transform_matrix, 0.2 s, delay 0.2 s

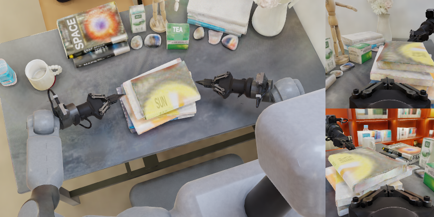R 465 -84 87, 51 80 -31, 85 -53 0, 0. L 497 180 95, 21 -93 -30, -98 -22 0, 0. Camera -8 200 1397, 30 -10 -95, -31 -95 0
right matrix: 0.165 0.845 0.509 0.465 0.264 -0.535 0.803 -0.084 0.950 0.002 -0.311 0.087; gripper: 0.000
left matrix: 0.064 -0.976 0.209 0.497 -0.294 -0.219 -0.930 0.180 0.954 -0.002 -0.301 0.095; gripper: 0.000

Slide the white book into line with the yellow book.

right matrix: 0.169 0.848 0.502 0.464 0.266 -0.530 0.805 -0.066 0.949 -0.002 -0.315 0.080
left matrix: 0.069 -0.976 0.207 0.499 -0.300 -0.218 -0.928 0.167 0.951 0.001 -0.308 0.086
